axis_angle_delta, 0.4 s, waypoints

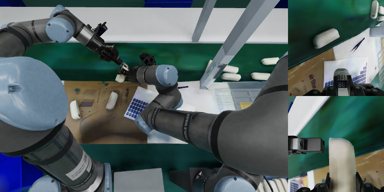R 507 99 152, 43 64 -64, -17 -64 -75, 39. L 570 119 179, -18 -69 -70, -19 -68 71, 18. Camera 88 -10 774, 43 0 -90, 0 -100 0

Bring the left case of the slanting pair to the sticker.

right position: 0.0 0.0 -0.1; gripper: 0.0
left position: -0.1 -0.6 -0.7; rotation: -0.34 0.49 0.80 0.1; gripper: 0.8
